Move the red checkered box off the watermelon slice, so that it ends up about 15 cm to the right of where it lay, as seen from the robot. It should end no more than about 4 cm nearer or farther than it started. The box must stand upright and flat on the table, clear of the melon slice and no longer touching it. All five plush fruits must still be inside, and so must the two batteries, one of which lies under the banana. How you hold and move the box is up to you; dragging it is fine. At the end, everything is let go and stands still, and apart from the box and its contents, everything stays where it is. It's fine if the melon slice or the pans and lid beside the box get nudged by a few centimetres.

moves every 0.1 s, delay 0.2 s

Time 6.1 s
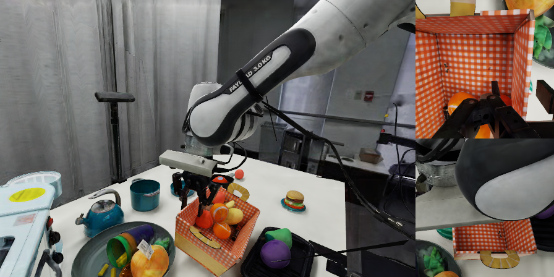C515 R494590376493599492408496540048e586464326

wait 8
R500499500500500500460
R500498500500500500460
R500499500500500500460
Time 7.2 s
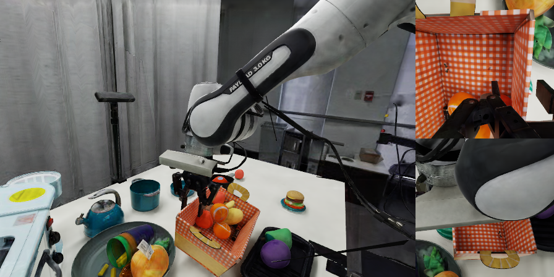C515 R494590376493599492408496540045e586464326

R500499500500500500465
R500499500500500499475
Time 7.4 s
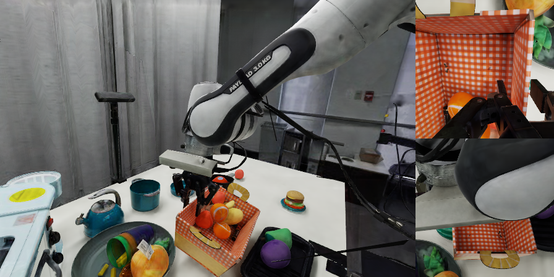C515 R494590376493599492408496540025e586464326

R500500500500500499485
R501500499500500499493
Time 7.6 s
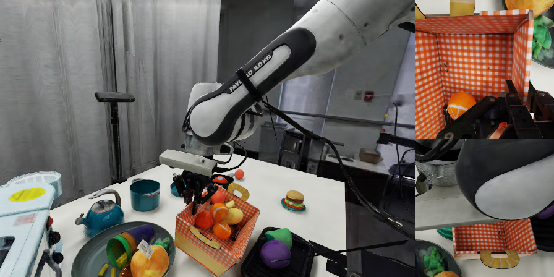C515 R494589376492599492408496540007e586464326

R501500499500500499493
R501500500500500499493
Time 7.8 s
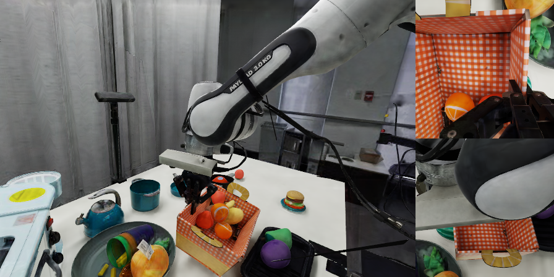C515 R494589376492599492408496540007e586464326

hold
hold
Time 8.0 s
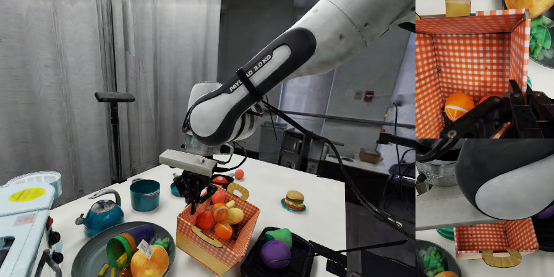C515 R494589376493599492408496539007e586464326

hold
hold
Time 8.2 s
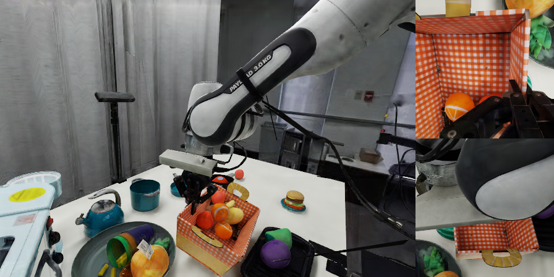C515 R494589376493599492408496539007e586464326

R502496504
R505493508
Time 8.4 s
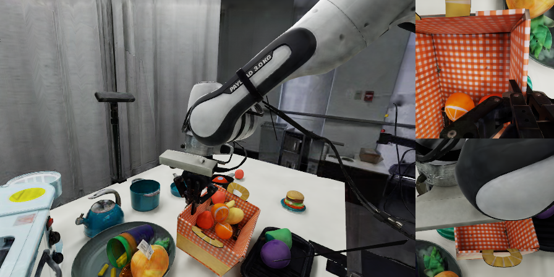C515 R494590376493599492408497539007e586464326

R511492519500503500493
R515490527500505500493
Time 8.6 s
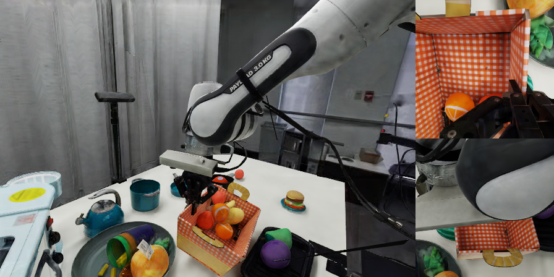C515 R495590377493599492408497540007e586464326

R520491536499507501493
R523492541499509501493
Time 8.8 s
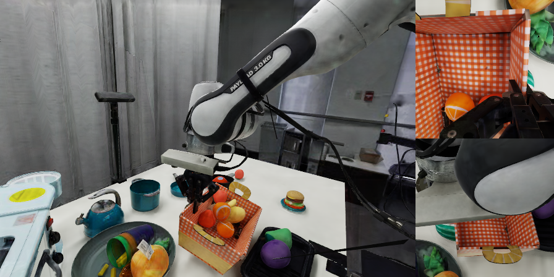C515 R497589379494600493409497541007e587464326

R517494530499507501493
R516495529498508501493
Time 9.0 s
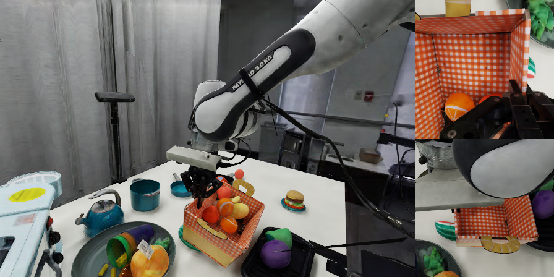C515 R500588385494600494411497545007e588464328

R515496529498508501493
R509497522498507502493
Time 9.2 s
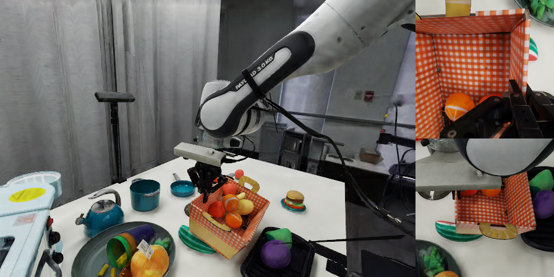C515 R504588390494600494412498548007e588464329

R511500527498507501493
R513503531497507499493
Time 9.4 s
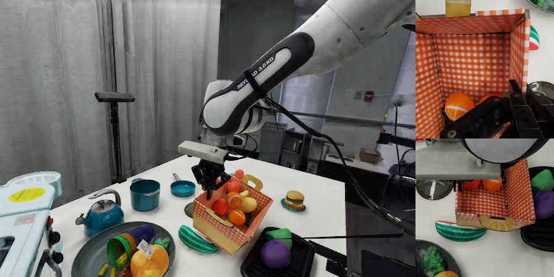C515 R507588395494600495414498551007e589464330

R508504524497506499493
R507512528496505496493
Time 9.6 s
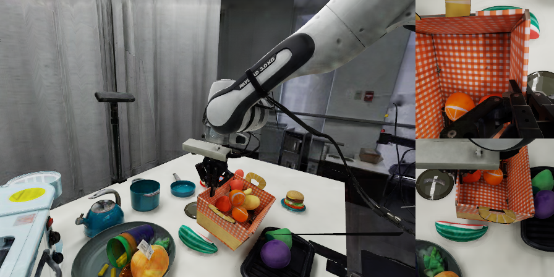C515 R510587398495600495415499553007e590464331

R506518528495503493493
R503519525496502493493
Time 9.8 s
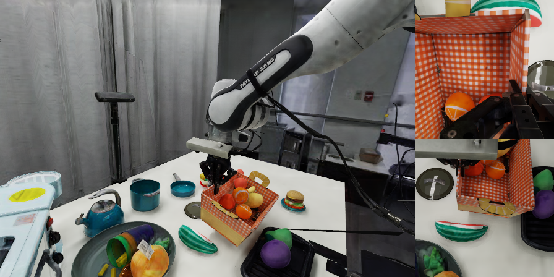C515 R512588402497600494417501555007e589465332

R499524524497502491493
R497526520497501491493
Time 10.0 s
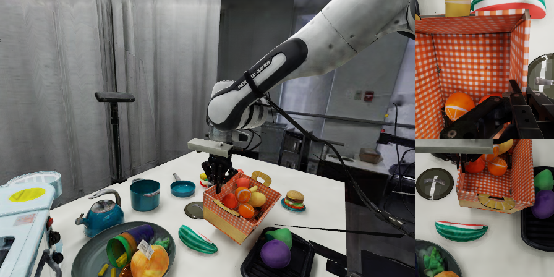C515 R514589405501600492417505556007e588467334

R495525516497501491493
R494523514497501491493
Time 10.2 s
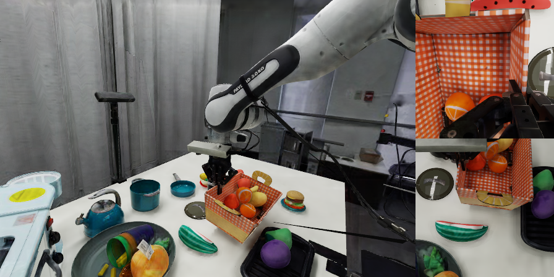C515 R515593407507599490418511556007e585471337

R494519512498501493493
R493516510499501494493
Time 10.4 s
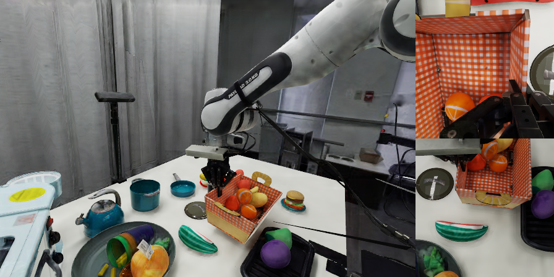C515 R516595408510599489418515556007e583474339

R493515508499501495493
R494514507499501495493
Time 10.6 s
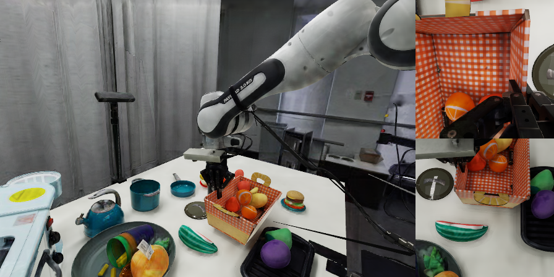C515 R515597409513598488419518556007e581477340

R494514506499501495493
R494514506499501495493
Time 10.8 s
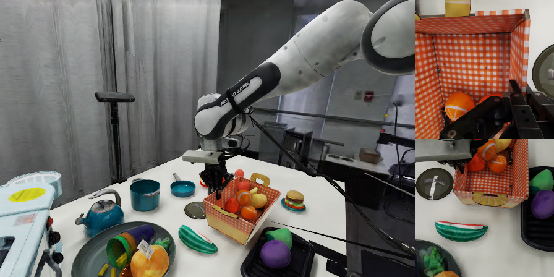C515 R515599409515598487419520556007e580479341

R495511505499501496493
R495509505
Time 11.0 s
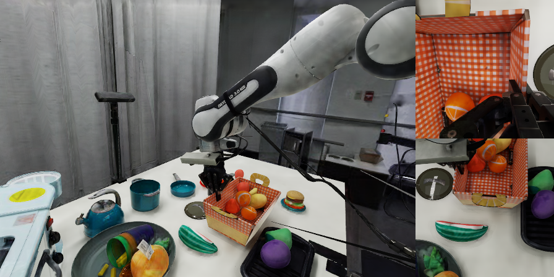C515 R515600410518598487420522556007e579481342

R495507505
R496505504
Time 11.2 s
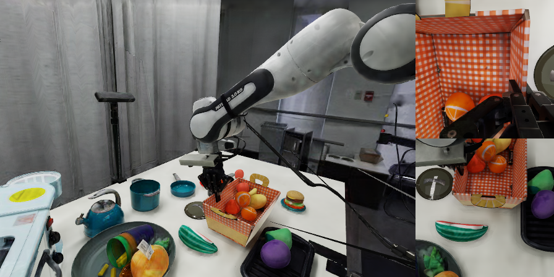C515 R515601410519597486420524556007e578482342

R497504504
R497504503
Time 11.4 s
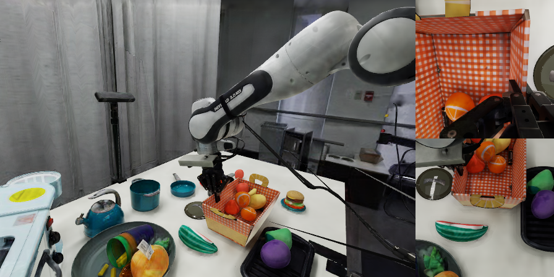C515 R514601410519597486420524556007e577483342

R497504503
R498504502
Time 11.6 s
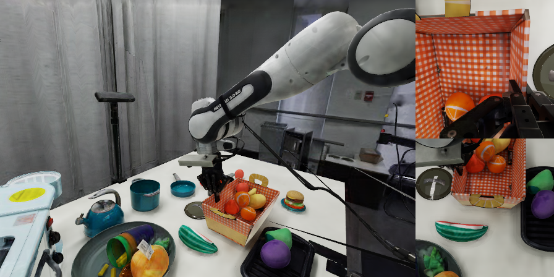C515 R514601410520597486421524556007e577484343

R499503501
hold
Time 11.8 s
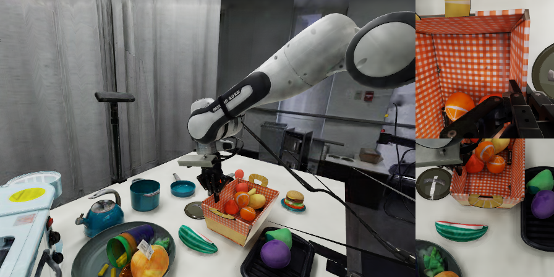C515 R514602411520597486421524556007e577484343

hold
hold
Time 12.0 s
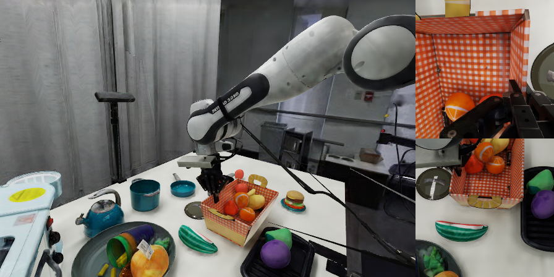C515 R514603411520597486421524556007e576485343

R501498499
hold
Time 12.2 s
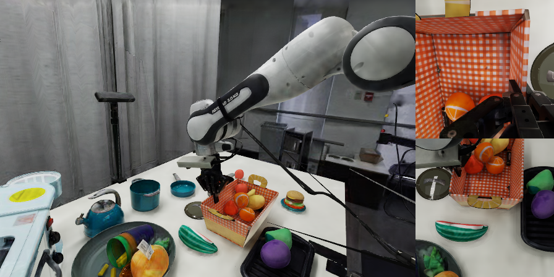C515 R514603411520597486421524556007e576485343

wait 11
R501498499500500501532
R500497499500500501532
R500496499500500501531
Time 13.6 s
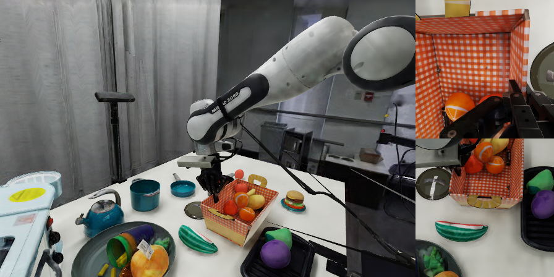C515 R514602411520597486421524556008e577485343

R499496500500500500521
R498491501500500500512
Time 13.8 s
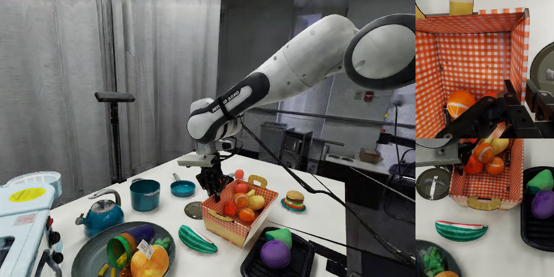C515 R514601411520597486421524556027e577484343

R496485502
R493470502
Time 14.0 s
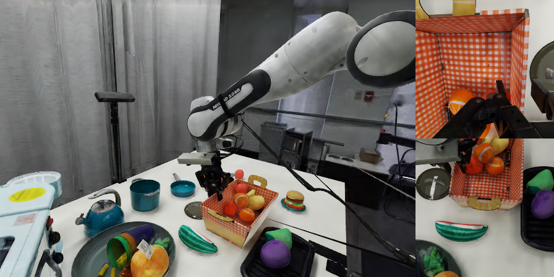C515 R514599411520597486421524556039e577483342

R491457503
R491451501
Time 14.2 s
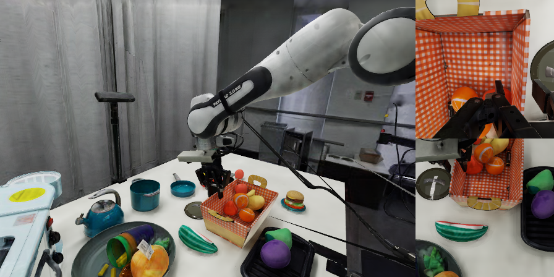C515 R514596411520597486421524556039e578482342

R491451500
R493462498
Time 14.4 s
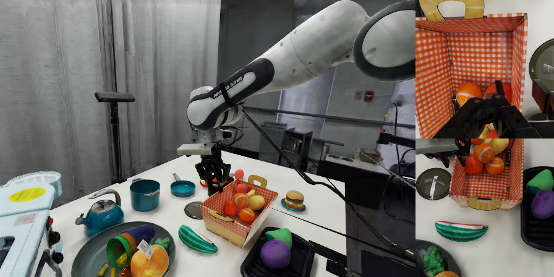C515 R513588411520597486421524556039e579479340

R495473498
R496486499
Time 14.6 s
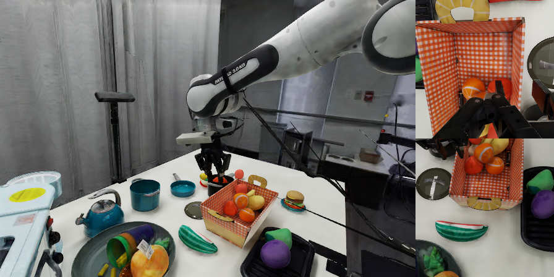C515 R512579410520597486421524556039e580477339

R496495500
R496502502
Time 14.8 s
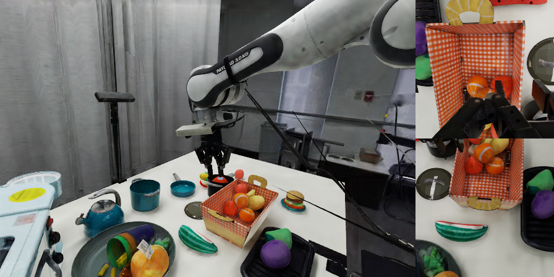C515 R512575409520597486421524556039e581475338

R496505502
R496506503
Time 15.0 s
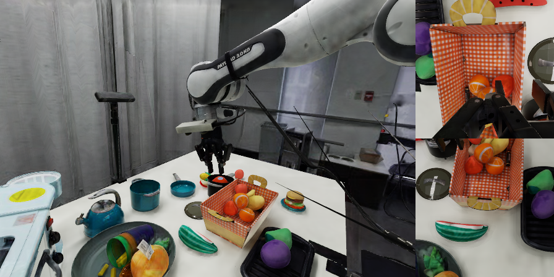C515 R512574409520597486421524556039e582474337

R496506503
R496506503
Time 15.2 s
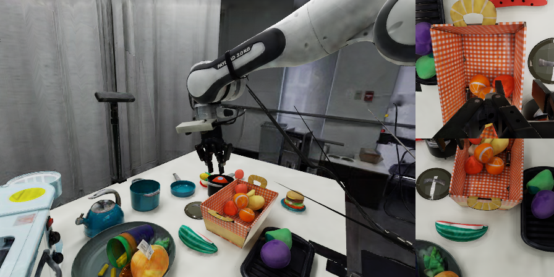C515 R512574409520597486421524556039e582474337

R496506503
R495506503
R496506503
R496506503
R496505504
R496504504
R496502504
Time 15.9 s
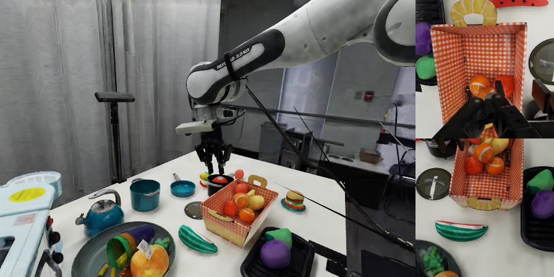C515 R512575409520597486421525556039e581475338

R496500503
R497500502
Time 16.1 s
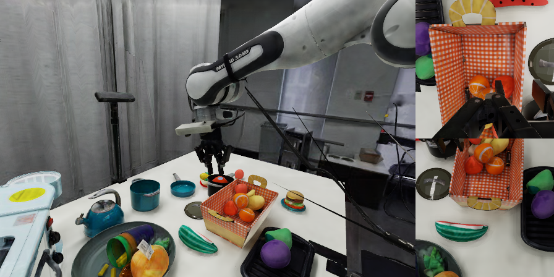C515 R512575409520597486421525556039e581475338

hold
hold
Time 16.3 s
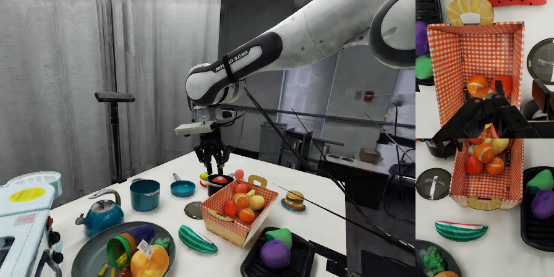C515 R511575410520597486421524556039e581476338

hold
hold
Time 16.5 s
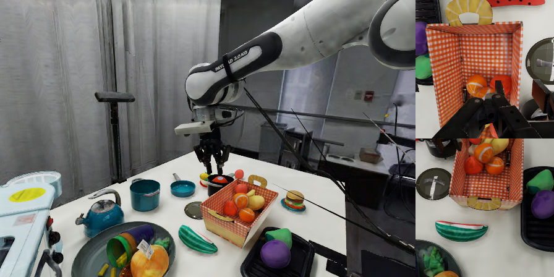C515 R511575410520597486421524556039e581476338

hold
hold
